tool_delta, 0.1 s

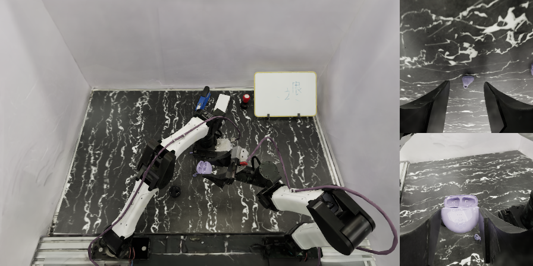R 32 782 353, -96 -12 24, 25 -1 97, 50. L -3 948 503, 2 100 1, -11 1 -99, 47. Camera 975, 0 84 54, 100 0 0

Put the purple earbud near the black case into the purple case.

R500500500500500500489 L500502512499500499501
